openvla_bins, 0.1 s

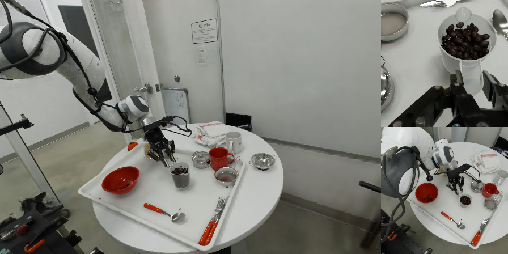R -87 156 802, 53 82 -22, -76 35 -54, 26. Camera 578, -14 -89 -43

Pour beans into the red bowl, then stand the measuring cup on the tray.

127 131 130 128 128 129 1
